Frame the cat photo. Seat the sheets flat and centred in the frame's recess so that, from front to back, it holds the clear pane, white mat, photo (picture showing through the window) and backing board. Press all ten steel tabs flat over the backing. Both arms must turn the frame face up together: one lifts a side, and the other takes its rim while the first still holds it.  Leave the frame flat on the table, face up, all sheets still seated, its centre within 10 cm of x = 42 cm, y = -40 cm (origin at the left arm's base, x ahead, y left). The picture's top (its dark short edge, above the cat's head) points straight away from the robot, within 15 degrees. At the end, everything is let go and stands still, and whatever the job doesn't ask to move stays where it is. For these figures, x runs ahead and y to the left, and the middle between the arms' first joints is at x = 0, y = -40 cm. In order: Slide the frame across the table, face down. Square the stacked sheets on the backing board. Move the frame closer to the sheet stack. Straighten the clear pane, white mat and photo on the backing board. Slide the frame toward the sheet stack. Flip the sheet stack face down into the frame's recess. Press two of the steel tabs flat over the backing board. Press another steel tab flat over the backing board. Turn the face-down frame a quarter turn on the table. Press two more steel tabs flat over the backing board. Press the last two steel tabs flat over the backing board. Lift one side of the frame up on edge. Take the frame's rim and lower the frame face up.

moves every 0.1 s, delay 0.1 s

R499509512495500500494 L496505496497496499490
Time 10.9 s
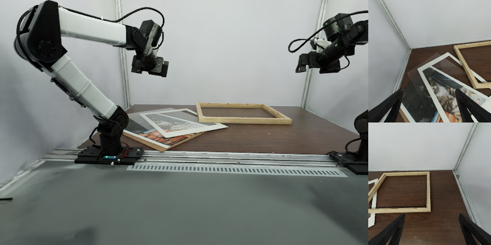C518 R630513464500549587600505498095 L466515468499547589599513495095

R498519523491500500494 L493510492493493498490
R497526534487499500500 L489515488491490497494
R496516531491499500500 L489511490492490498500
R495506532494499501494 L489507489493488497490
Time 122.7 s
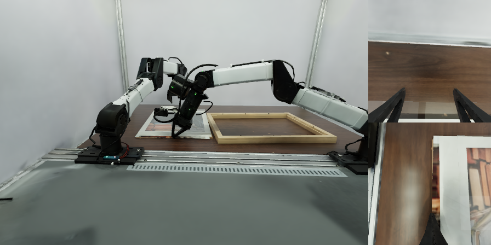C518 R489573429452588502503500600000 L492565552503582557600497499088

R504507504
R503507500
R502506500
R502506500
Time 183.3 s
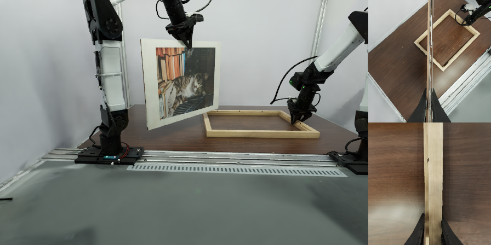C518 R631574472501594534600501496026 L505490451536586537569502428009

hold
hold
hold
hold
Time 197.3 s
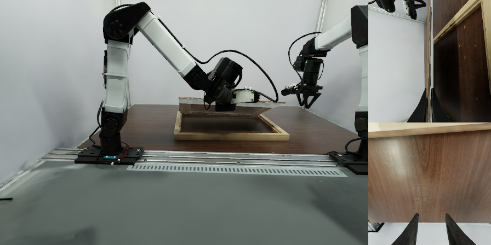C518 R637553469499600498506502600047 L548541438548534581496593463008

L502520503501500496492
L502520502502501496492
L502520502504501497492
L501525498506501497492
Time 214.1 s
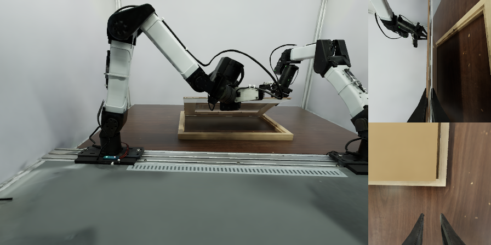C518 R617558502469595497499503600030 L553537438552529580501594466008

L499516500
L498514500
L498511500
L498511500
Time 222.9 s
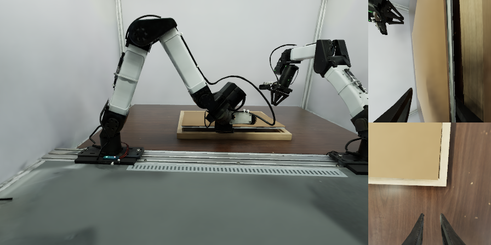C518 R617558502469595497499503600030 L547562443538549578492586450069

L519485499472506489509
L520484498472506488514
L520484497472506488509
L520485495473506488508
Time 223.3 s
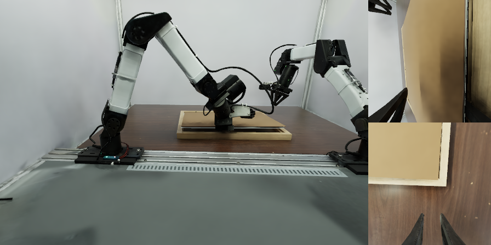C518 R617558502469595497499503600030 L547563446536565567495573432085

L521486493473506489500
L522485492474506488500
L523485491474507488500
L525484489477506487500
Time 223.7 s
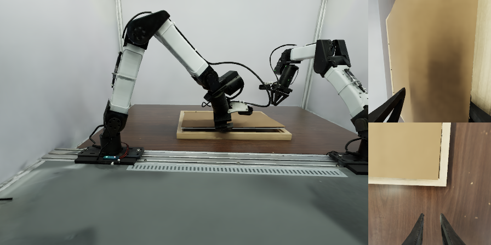C518 R617558502469595497499503600030 L545565446534579551497556417088

L526483488479506486500
R494502486500500498500 L528483486483506486500
R488503472500501495500 L529483485485506486500
R488501472500501495500 L529482486489506486500
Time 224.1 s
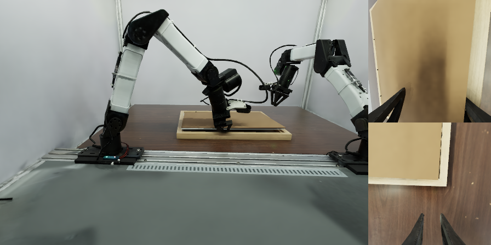C518 R617562498470595493500507600030 L544566445533585541498544410088

R482488474505501494493 L530482483491506486500
R480483479509501494493 L530482480492507486500
R487488480507502494495 L530482480492507486500
R488491477505502494500 L529481476492507486500
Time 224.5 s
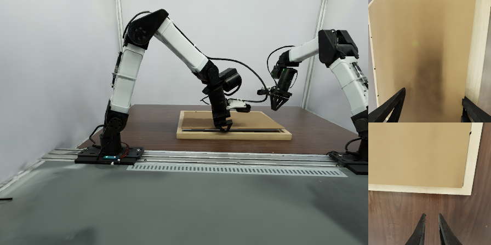C518 R611562487475597493499507600024 L544566445533585540499543410088

R489494480505502494500 L529480471492507486500
R490497476504502494500 L529480468493507486500
R492494482504502495500 L529480468492508486500
R493492487505501496492 L528476467492509486478
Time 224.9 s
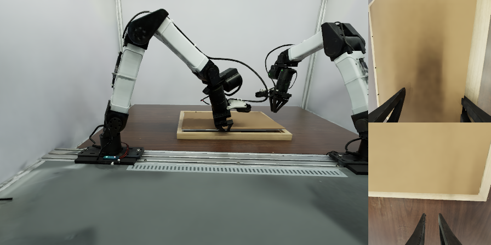C518 R608562480480598494500506600024 L544565443533585542501544410088

R495493489504502496492 L527473468492509486478
R496495487503502496495 L527469470493508486485
R495495486502501496500 L527464476494507485500
R495494487503501497500 L527462476494508485500
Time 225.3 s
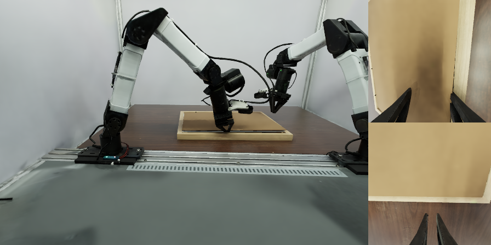C518 R606562478482598495502505600017 L544566439532586539500542409066

R496493488503501497500 L529461477494508485500
R497493488503501497500 L530460477494508484500
R497493489503500497500 L531459478495508484500
R497494491503500498500 L531460479495508483500
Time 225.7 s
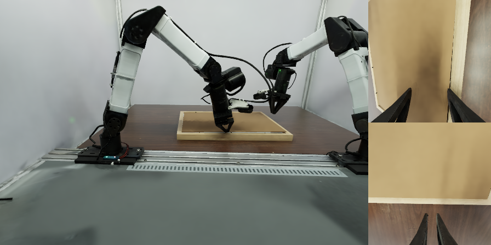C518 R605562475484599496502504600017 L543564437530587538499541409066

R499494493503500498500 L532461483495508483500
R500494495 L533463487495507482500
R500494496 L534464488495507482500
R500494496 L534464488496507481500
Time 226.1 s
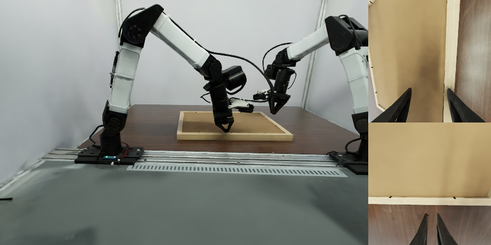C518 R605562474485599497503504600017 L543563435530588537497540408065

R500494495 L534464489496506481500
R500494496 L532466489496506482500
R500495498 L528474491497505485500
L520487492497504490500
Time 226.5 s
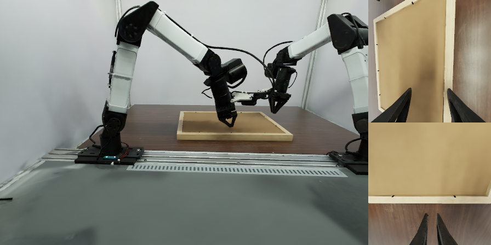C518 R605560473485599499502501600017 L549555434541584535500539408065

R500502499 L511499495498503496500
R500503499 L505504497
R500503499 L501505499
R500502499 L500506500
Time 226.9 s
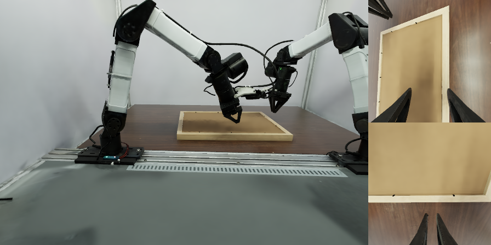C518 R605560473486599499502501600017 L552553432547582533500537407065

R500502499 L499506501
R500502500 L498506501
L498506501
L498506501
L498505501
L498504501
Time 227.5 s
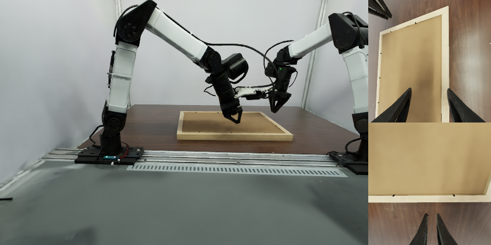C518 R605560473486599499502501600017 L552554432546583532499537407065

L499501500
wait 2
R499487501 L490494508498497502500
R499472501 L481487517495494504500
R499466502499501500500 L478484520495493504500
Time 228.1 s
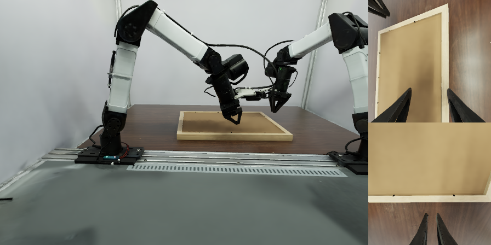C518 R605559473486599499502502600017 L551554432544584532499536407065

R498471503499505499507 L471485527493490505495
R498482501498510497507 L464489530491488506495
R498491500496514496505 L459491530490487507500
R496495503497516495508 L457489532489486507500
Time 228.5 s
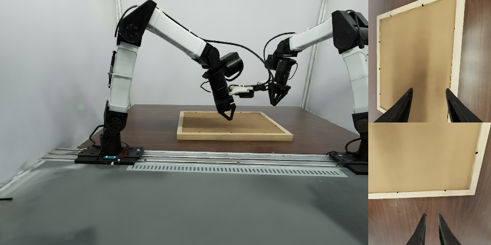C518 R604552475486599501508500600023 L543553442535589531506531405061

R496497506498517495507 L457490531489486506500
R497498507498517494505 L457490529488486506500
R497497507498518494508 L457492528488486507494
R497496508499518494508 L457494527488486508494
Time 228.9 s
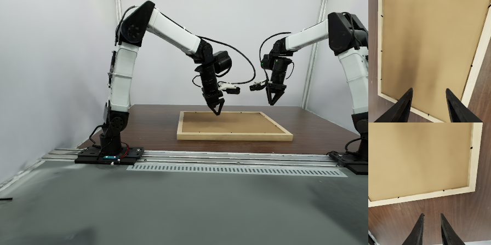C518 R601552477490600501523501597032 L532551453525593527517523404059

R497496508499518495505 L457497526487487508500
R498497507499518495507 L456504525486487510500
R498497508499518495507 L454507524485487511500
R498498507499518494505 L454506523485487511500
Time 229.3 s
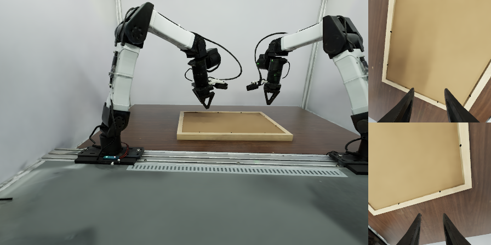C518 R600552480494600502538501593043 L521550464516596522530517406056

R498503506499516494500 L455504522486488510493
R499507504499513495500 L455503521486488510493
R500511503499512496500 L455503521486489510495
R502519503500508497500 L457508518486490510500
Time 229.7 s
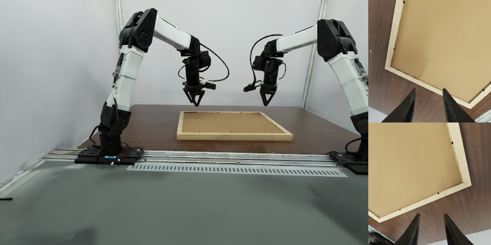C518 R598554481498600501549500587043 L510550475506599515542511410049

R502525503500505497500 L461512514486491509500
R501530502500503498500 L466514508487492508500
R500523503 L476516500489496506500
R499514505 L484516495492498504500
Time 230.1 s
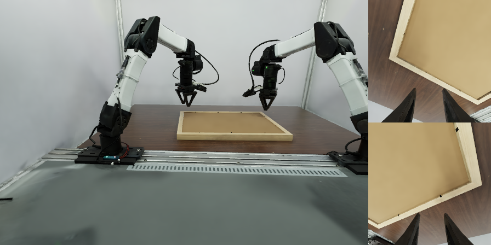C518 R599561480500600499553501585043 L501554482499600507550506414049

R500506505 L489515492494500502500
R500503504 L490515491495500501500
R501503502 L490518491495500502500
R501503501 L491517492495500501500
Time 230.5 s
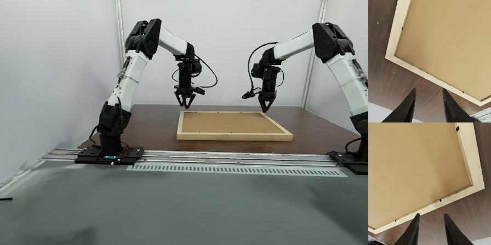C518 R598561482499600500553500585043 L501557481498600505550506414049

R501503501 L492515494496500501500
R501503500 L492516494496500501500
R501503500 L491515493495500501500
L491513493495499501500
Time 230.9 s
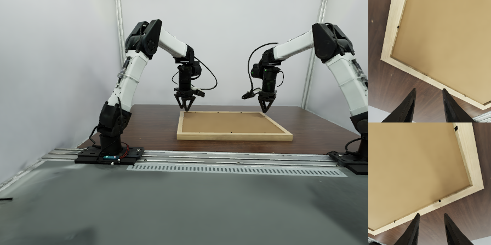C518 R599562482500600501553500585043 L501559481498600506550506413049

L491511493495499501500
L490510492495499502500
L490510491495499502500
L490510491495499502500
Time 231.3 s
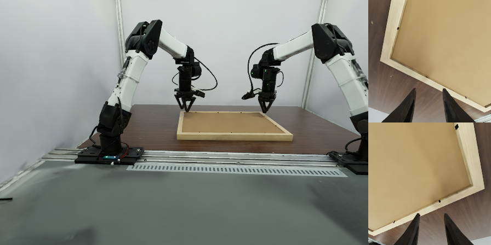C518 R599562482500600500553499585043 L501560481499600506550506413049

L491508492495499502500
L494503496497500501500
L496501498
L498500497
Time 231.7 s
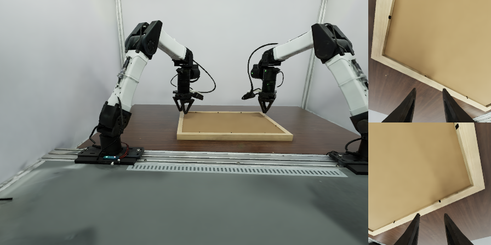C518 R599562482500600500553500585043 L499562480498600503551504414049

L499500497
L499500498
L499500498
hold
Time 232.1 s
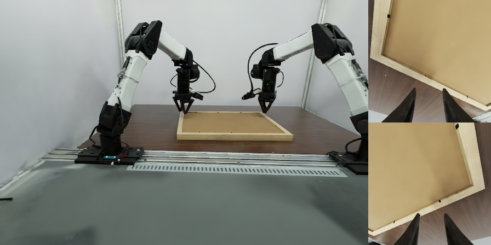C518 R599562482500600500553500585043 L499562480497600502550503413049

hold
L500501499
hold
hold
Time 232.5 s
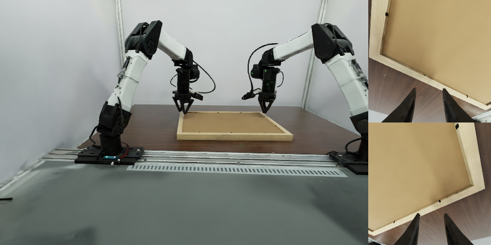C518 R599562482500600500553500585043 L498562479497600502550503413049

hold
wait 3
R501505499501502500500 L502505497
R501510498501504499500 L503510493501501500500
R502512498502505499500 L503512492501502500500
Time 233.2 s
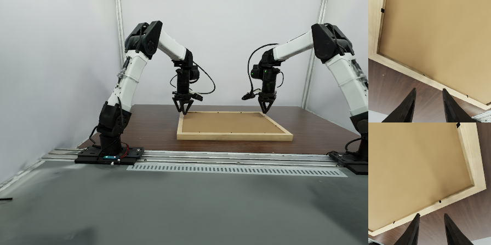C518 R599565481501600499554500584043 L498564478496600500550502413049

R500508502503504500500 L505510496503501499500
R498506504504503500500 L508504502504501498500
R497502506504502501500 L508502504505501498500
R497503505504501501500 L506501505504500498500
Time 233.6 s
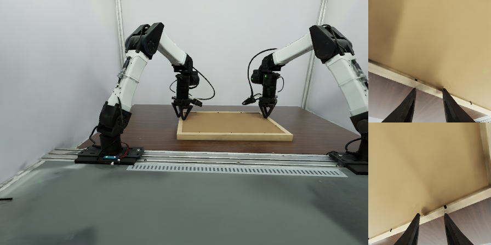C518 R600569480502600499557500582043 L498569476495600499549502413049

R497504504503501501500 L505504503504500498500
R498502503 L505503503503500499500
R498502503 L505505503503500499500
R498504503 L505507503
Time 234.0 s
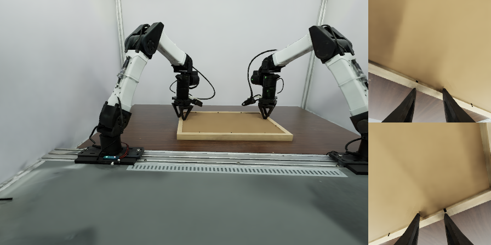C518 R600569480501600500557499582043 L498569477496600500549502413049

R498504503 L505507503
R498504503 L505507503
R498504503 L505507503
R498504503 L504506503
R498504503 L505506503
R498504503 L505507503
R498504503 L505507503
R498504503 L504507503
R498504503 L504507503
R498504503 L505507503
R498504503 L505507503
R498504503 L504507503
R498504503 L505507503
R499506500500500500500 L504507501501501499500
R501509498499499500500 L504508499499501500500
R501510498498498500500 L503509499499503500500
R501511497498496500500 L503510498499504500500
R501511496498491500500 L503510498499508500500
R501511496498487500500 L503510497499512500500
R501511495498483500500 L503510497498515500500
